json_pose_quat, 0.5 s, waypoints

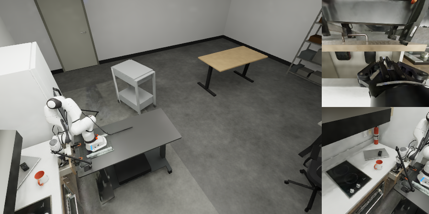R 310 47 -58, 3 -1 -100, -4 100 -1, 13. Camera -183 1389 1584, -33 -68 -65, -90 44 0
{"arm": {"position": [0.310, 0.047, -0.058], "rotation": [0.016, -0.022, 1.000, -0.003], "gripper": 0.013}}

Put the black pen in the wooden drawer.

{"arm": {"position": [0.320, 0.051, -0.105], "rotation": [0.046, -0.017, 0.999, 0.002], "gripper": 0.000}}
